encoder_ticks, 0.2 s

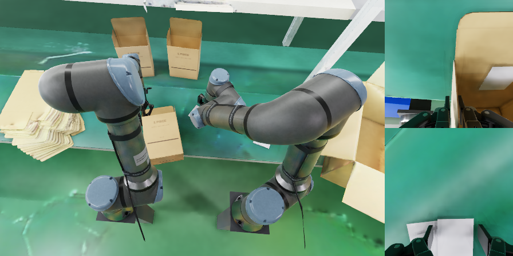R joints -53 -107 -123 -34 91 75, 483 -80 15, 7 8 -99, -62 -78 -11, 67. L joints -76 -113 -106 -96 90 -1, 373 236 48, -68 -18 -71, 26 -97 0, 15. Camera -120 -22 955, 47 1 -88, 7 -100 2
1444,825,653,1663,3087,2898,67,1187,761,838,960,3068,2038,15

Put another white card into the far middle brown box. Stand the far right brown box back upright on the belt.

1444,825,653,1663,3087,2898,46,1187,762,841,955,3068,2038,0
